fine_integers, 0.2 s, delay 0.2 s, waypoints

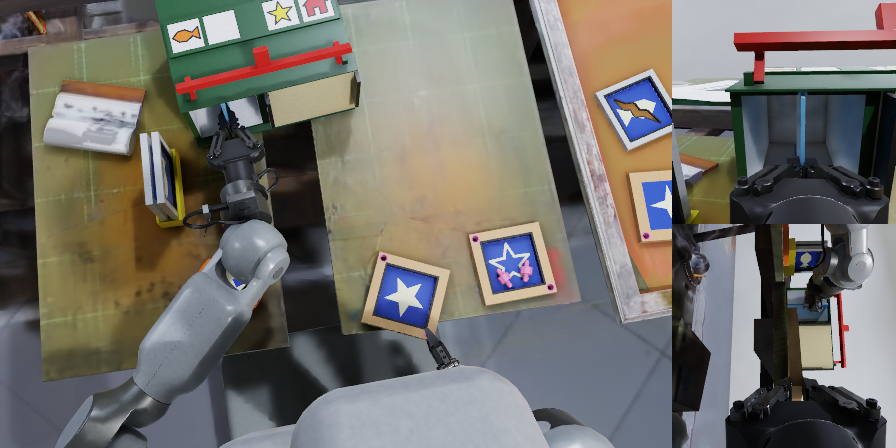R 182 -160 8, 94 33 0, 0 -1 100, 14. L 609 103 67, 97 8 -22, 8 -100 0, 4. Camera 112 5 1153, 24 -4 -97, -18 -98 0
18249,-16045,767,10331,14463,14593,1396,60935,10266,6661,-24160,-896,-19228,400

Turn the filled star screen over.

18199,-16083,770,10351,14479,14564,0,61716,10373,6755,-24190,-927,-19269,0
